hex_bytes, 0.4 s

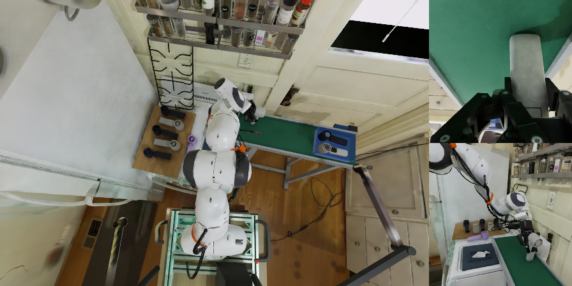R 231 1015 491, 64 75 -16, 21 2 98, 39. Camera 1152, -1 95 31, 100 1 0

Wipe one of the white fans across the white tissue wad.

83D80383D7F47FC7FEFFF
